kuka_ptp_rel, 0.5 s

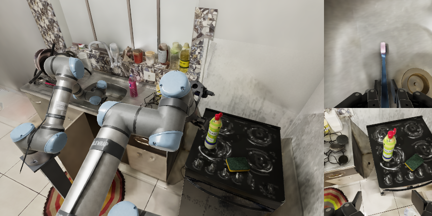R joints -71 -52 -112 -78 82 16, 369 -416 1098, 49 1 -87, 1 -100 -1, 87. L joints -67 -144 -100 -13 111 -57, 630 595 523, 5 42 -91, 99 -13 0, 27. Camera -116 -616 1628, 62 43 -66, 57 -82 0

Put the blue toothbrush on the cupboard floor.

L: PTP_REL {A1 0.00, A2 -0.41, A3 0.07, A4 0.35, A5 0.00, A6 0.00}
L: GRIP(26.0)
